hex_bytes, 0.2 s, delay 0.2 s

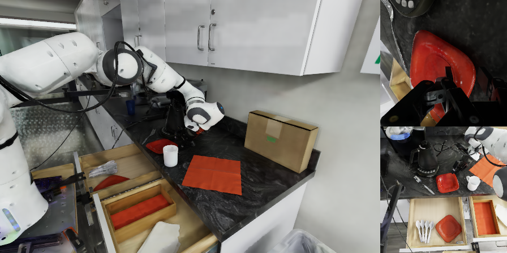R -63 478 942, -62 71 33, 63 70 -33, 39. Camera 511, 1 37 93, 100 -2 0

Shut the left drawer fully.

80380A7EA8008008008AC
